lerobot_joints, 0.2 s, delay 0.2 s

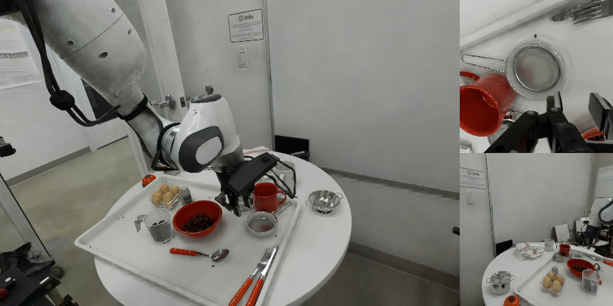R joints -24 38 6 -115 -10 164 -82, 609 -184 127, 18 -4 -98, -94 29 -18, 32. Camera 133 -518 585, 73 53 -43, 53 -84 -13
{"j1.pos": -24.3, "j2.pos": 37.6, "j3.pos": 6.3, "j4.pos": -115.5, "j5.pos": -10.5, "j6.pos": 163.6, "j7.pos": -82.0, "grip.pos": 37}

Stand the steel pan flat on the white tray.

{"j1.pos": -26.0, "j2.pos": 40.9, "j3.pos": 7.7, "j4.pos": -112.3, "j5.pos": -12.1, "j6.pos": 164.9, "j7.pos": -87.0, "grip.pos": 38}
